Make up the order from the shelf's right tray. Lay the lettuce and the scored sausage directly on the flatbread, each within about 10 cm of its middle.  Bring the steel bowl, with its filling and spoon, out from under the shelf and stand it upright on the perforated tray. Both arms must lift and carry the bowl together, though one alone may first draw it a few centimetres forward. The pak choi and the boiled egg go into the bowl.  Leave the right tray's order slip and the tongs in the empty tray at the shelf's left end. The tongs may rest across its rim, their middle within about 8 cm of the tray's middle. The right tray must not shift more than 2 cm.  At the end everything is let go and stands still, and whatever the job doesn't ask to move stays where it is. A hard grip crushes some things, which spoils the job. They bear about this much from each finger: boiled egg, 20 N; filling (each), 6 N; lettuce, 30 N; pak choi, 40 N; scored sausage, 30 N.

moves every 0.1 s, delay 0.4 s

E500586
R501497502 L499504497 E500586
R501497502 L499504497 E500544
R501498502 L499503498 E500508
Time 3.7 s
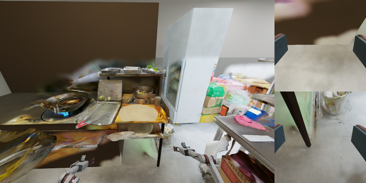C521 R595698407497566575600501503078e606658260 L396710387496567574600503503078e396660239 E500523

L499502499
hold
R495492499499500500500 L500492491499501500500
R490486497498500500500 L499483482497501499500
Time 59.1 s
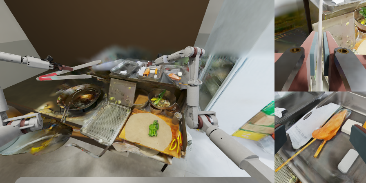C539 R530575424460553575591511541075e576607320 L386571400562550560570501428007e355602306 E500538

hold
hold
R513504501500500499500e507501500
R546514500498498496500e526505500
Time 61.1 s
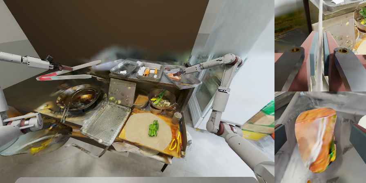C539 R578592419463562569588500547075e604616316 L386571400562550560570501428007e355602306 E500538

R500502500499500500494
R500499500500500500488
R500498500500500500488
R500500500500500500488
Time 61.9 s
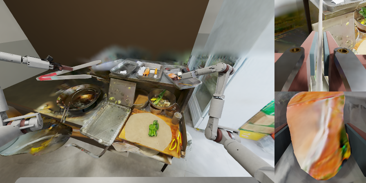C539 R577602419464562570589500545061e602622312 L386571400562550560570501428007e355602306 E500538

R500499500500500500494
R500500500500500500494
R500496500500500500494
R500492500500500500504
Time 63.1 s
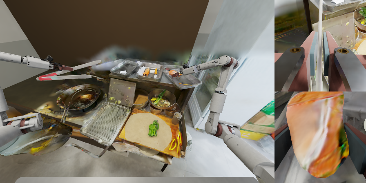C539 R577591419464562570589500546057e602615317 L386571400562550560570501428007e355602306 E500538

hold
hold
hold
hold
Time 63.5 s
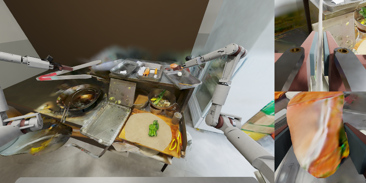C539 R576580419464561570589500546057e602607322 L386571400562550560570501428007e355602306 E500538

L503501506499499499494e503500502
L511506524497496496494e513500509
L523512546495492494494e525500517
L538518562493489493494e537498524
L553522572493488494494e547495528
L566522575494488497494e554491529
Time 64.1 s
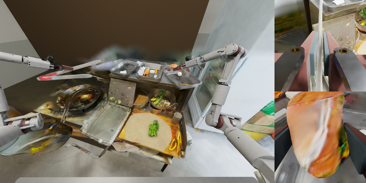C539 R576580419464562570589500546057e602607322 L387571403561550561571499430007e357602307 E500538

L577519572496489500494e559487528
L585512565500490503494e562484525
L588503554503492505494e561482520
L586495542505495506494e557481515
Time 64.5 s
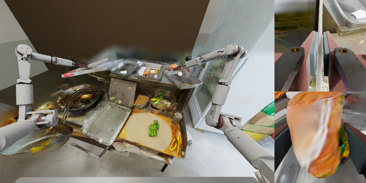C539 R576580419464562570589500546057e602607322 L403580431554550567582486445007e373601316 E500538

L577488530507497506494e549482511
L561487519507498505494e537486506
L537491509504499503494e521491503
L515495502e508496501
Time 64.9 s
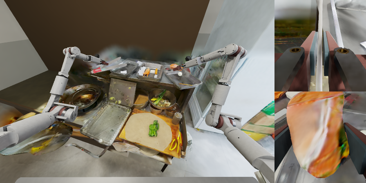C539 R577580419464562570589500546057e602607322 L435584457541552575590490458007e396595326 E500538

L503498501
hold
hold
hold
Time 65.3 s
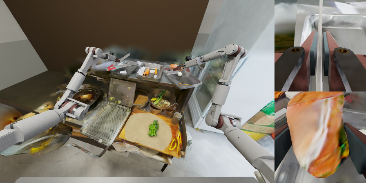C539 R577580419464562570589500546057e602607322 L457581464536549580591500459007e410590329 E500538

R498501497500501499500e498501499
R490505490499503497500e491506497
R480510480499506495500e482511495
R472511469500508493500e474517491
R467511459501509493500e468520488
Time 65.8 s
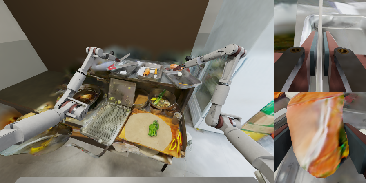C539 R577581419465562570589500545057e601608321 L457580465535549580591500460007e410589329 E500538

R463507452503511496500e464522485
R463504447504512498500e463522482
R466501443505511501500e464520481
R470498444506510504500e467518480
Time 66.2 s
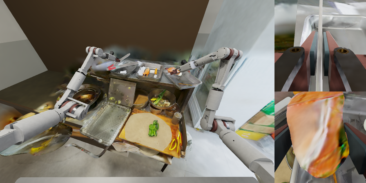C539 R569585409478565573593493535057e594613319 L457580465535549580591500460007e410589329 E500538

R476497450506508505500e472515481
R483496461505506505500e479511485
R490497476503503504500e487506491
R496499491e495503496
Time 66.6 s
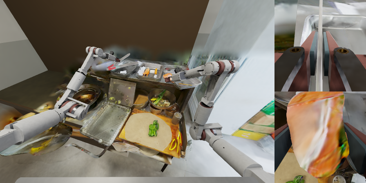C539 R556586387492561579598491517057e580621312 L457580465535549580591500460007e410589329 E500538

R499500498
hold
hold
hold
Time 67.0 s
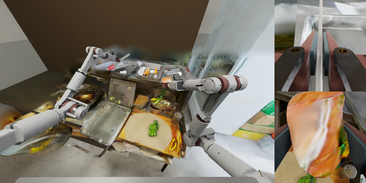C539 R550586373495556583599496509057e572625306 L457580465535549580591500460007e410589329 E500538

hold
R500503503500501500500e500502497
R497513509499503501500e499509491
R494527516498505502500e498517482
R490543522497507502500e498524473
R487559524496508501500e497529465
R483572522495508500500e496531458
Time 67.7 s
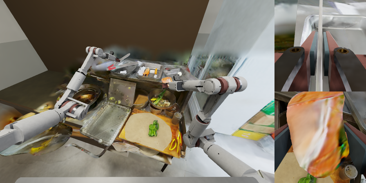C539 R550586374495555583600497508057e572627304 L457580465535549580591500460007e410589329 E500538

R479584518496508500500e495532451
R474593511497506500500e496531445
R469601500497504499500e496528441
R465602490498501498500e496524440
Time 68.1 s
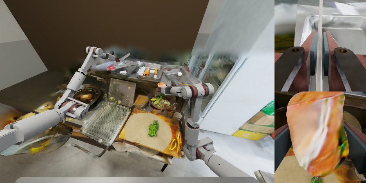C539 R546605384503558581600500497057e571637293 L457580465535549580591500460007e410589329 E500538

R461600479e496519441
R460594470498497500500e496514445
R460582465498495500500e497509451
R465567465498495500500e497505460
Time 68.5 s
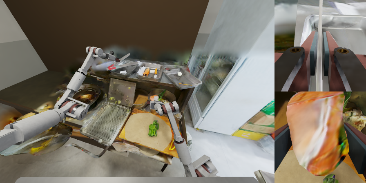C539 R534643388510560580599500488056e569649271 L457580465535549580591500460007e410589329 E500538

R473550470498495501500e498503470
R484530481498497501500e499501482
R494511492e499500494
R498501498
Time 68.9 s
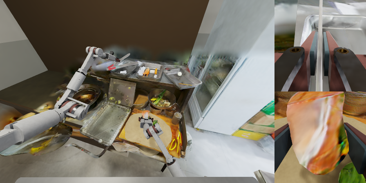C539 R518679376506561579600499492056e568655249 L457580465535549580591500460007e410589329 E500538

hold
hold
hold
R501502501 L501505501
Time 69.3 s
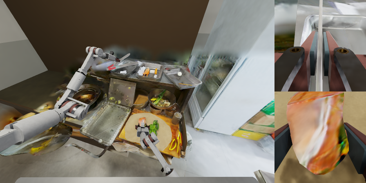C539 R512691369503563578600500496056e568656242 L457580465535549580591500460007e410589329 E500538

R501505501 L503511503
R500505500 L503509503
R500505500e511502510 L503510502
R501505500501500499500e514502512 L504512503501500501494
R502504502 L504512503
R500505500 L504512503
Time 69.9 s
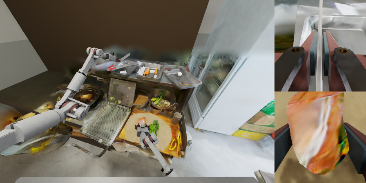C539 R512692370503562578600501496056e568656242 L458582466535548580592499460007e411590329 E500538

R500506500 L504512503e497501500
R501504500500500500514e506500506 L502507502499499500521e496499500
R501501500500500500513e506500506 L500502500499499501521
R500499500500500499510 L500500500500500501517
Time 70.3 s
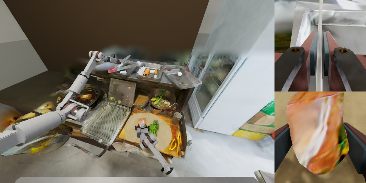C539 R512694370503562579600500496056e572656245 L459587467535548581592500460007e411592328 E500538

hold
hold
hold
hold
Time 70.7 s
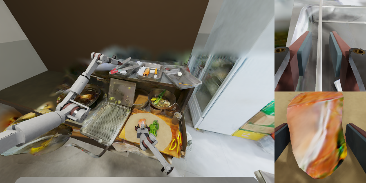C539 R512695370503562579600499496067e573657246 L460589468534548581592500461024e411592328 E500538

R500488500 L498490497
R500477500 L497480493
R499463501500500501496 L494469488501500500508
R500454501e500497515 L493463483501500500508
R500456501501500501494e502497518 L493466482501500499515
R499462502502500500488 L494473483500500499511
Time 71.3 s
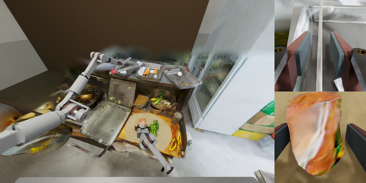C539 R513693369504562578600498496067e573657247 L459587467534549580592500461025e410592328 E500538

R499481501501500500490 L497486491500500500508
R499494501500500500494 L499495498
hold
hold
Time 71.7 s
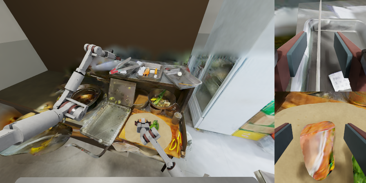C539 R513676370504562579600500496062e572656251 L457574460534548581592501460038e408590329 E500538

hold
hold
R504492505e499498505
R517472519501502498500e497495518
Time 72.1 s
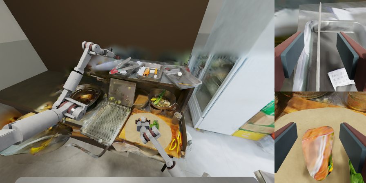C539 R512673370504561579600500496054e571655253 L457572458534548581592501460042e408589329 E500538

R533445535502504497500e494489535
R544419544503505498500e491482550
R552400544503506499500e489474560
R554389537503504500500e488465567
R551384525e488457567
R546387512502499502500e488451564
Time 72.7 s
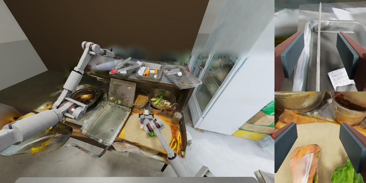C539 R522658379509561579600496492054e569652263 L457572458534548581592501460042e408589329 E500538

R538395500503496504500e489448557
R530409492503494504500e491450547
R522425487503493504500e492454538
R514445487503494503500e494464526
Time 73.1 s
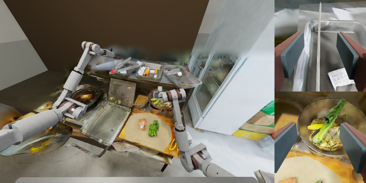C539 R544614392513559579599494489054e565638288 L457572458534548581592501460042e408589329 E500538

R508467492502496502500e496478515
R503487497e499491506
R500497499
hold
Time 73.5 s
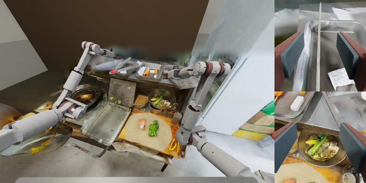C539 R556579389503557582600499498054e561619307 L457572458534548581592501460042e408589329 E500538

hold
hold
R504500508500500499500e504500501
R516504527500500498500e515501506
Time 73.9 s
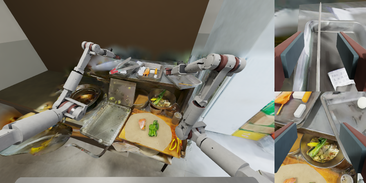C539 R557574387500556583600500500054e561614310 L457572458534548581592501460042e408589329 E500538

R531509549499500497500e530501510
R546515565499500496500e541500513
R557519571e547500513
R563523568499501501500e549498511
R563522558499501503500e546496509
R555518543500501503500e538496506
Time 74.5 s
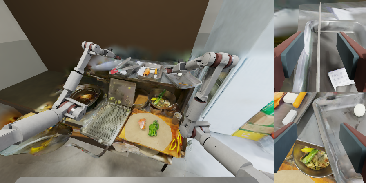C539 R565576402501556583600497501054e568615313 L457572458534548581592501460042e408589329 E500538

R536511525e524498503
R514504509e509498501
R503501502
hold
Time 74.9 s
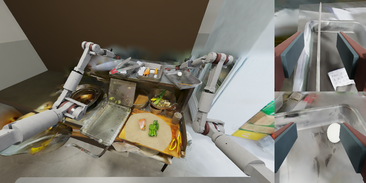C539 R589585429500556583600499501054e586614317 L457572458534548581592501460042e408589329 E500538

hold
hold
R499508506500502501500
R498515512500503501500
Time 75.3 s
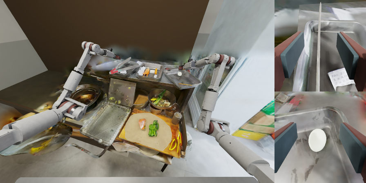C539 R595587433500556583600499500054e591614318 L457572458534548581592501460042e408589329 E500538

R497522511
R498526509499501500500
R500523505
R499518501
R500509500500501500495
R500503500500501500495
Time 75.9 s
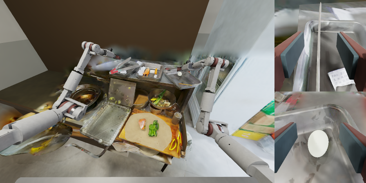C539 R595593437502556583600500498054e590616316 L457572458534548581592501460042e408589329 E500538

R499500500500500500493
R500500500500500500493
R500499500500500500493
R500499500500500500493
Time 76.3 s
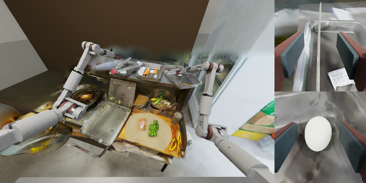C539 R595600438503557582600500497051e590620314 L457572458534548581592501460042e408589329 E500538

R500500500500500500493
R500500500500500500493
R500500500500500500493
R500499500500500500493
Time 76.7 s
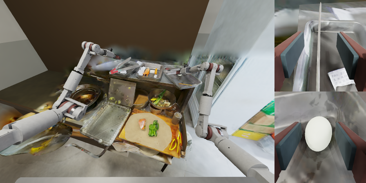C539 R595600438503557582600500496042e590620314 L457572458534548581592501460042e408589329 E500538

R500499500500500500493
R500500500500500500493
R500500500500500500493
R500500500500500500495
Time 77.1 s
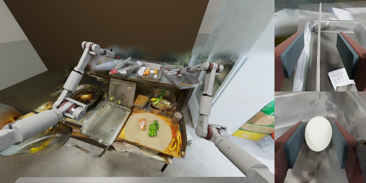C539 R595600438503557582600500496033e590620314 L457572458534548581592501460042e408589329 E500538

R500499500500500500495
R500496500500500500506
R500492500
R500486500
